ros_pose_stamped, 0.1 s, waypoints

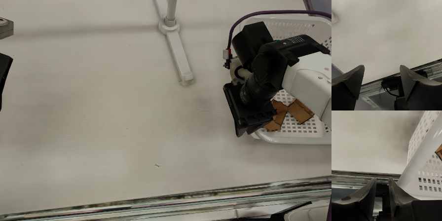R 223 -230 99, -1 0 -100, 23 -97 0, 22. L 257 307 168, 19 -7 -98, -34 -94 0, 60. Camera 21 5 719, 37 -9 -93, -2 -100 9
right_pose: {position: {x: 0.2230, y: -0.2297, z: 0.0993}, orientation: {x: 0.993, y: 0.118, z: -0.007, w: 0.000}}
right_gripper: {position: 0.0220}
left_pose: {position: {x: 0.2575, y: 0.3067, z: 0.1675}, orientation: {x: 0.980, y: -0.170, z: 0.099, w: 0.019}}
left_gripper: {position: 0.0595}

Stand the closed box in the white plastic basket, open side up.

right_pose: {position: {x: 0.2244, y: -0.2143, z: 0.1116}, orientation: {x: 0.993, y: 0.115, z: -0.005, w: 0.000}}
right_gripper: {position: 0.0223}
left_pose: {position: {x: 0.2569, y: 0.3065, z: 0.1673}, orientation: {x: 0.980, y: -0.171, z: 0.097, w: 0.019}}
left_gripper: {position: 0.0597}
